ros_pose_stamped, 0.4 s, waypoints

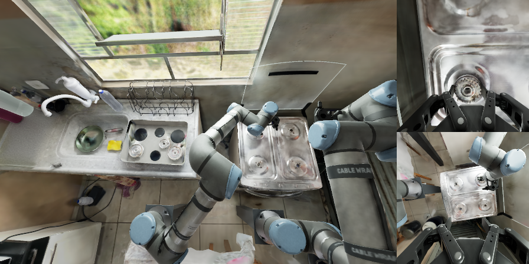R 391 -449 411, 0 0 -100, 99 -16 0, 80. L 579 -305 23, 0 1 -100, -100 0 0, 70. Camera 145 -1 1083, 37 9 -93, 3 -100 -8
right_pose: {position: {x: 0.3905, y: -0.4492, z: 0.4115}, orientation: {x: 0.763, y: 0.647, z: -0.001, w: 0.001}}
right_gripper: {position: 0.0802}
left_pose: {position: {x: 0.5790, y: -0.3052, z: 0.0234}, orientation: {x: -0.706, y: 0.708, z: 0.002, w: 0.002}}
left_gripper: {position: 0.0702}

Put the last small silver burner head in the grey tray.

right_pose: {position: {x: 0.3901, y: -0.4500, z: 0.4116}, orientation: {x: 0.762, y: 0.647, z: -0.001, w: 0.001}}
right_gripper: {position: 0.0804}
left_pose: {position: {x: 0.5789, y: -0.3002, z: 0.0484}, orientation: {x: -0.707, y: 0.708, z: 0.002, w: 0.000}}
left_gripper: {position: 0.0298}
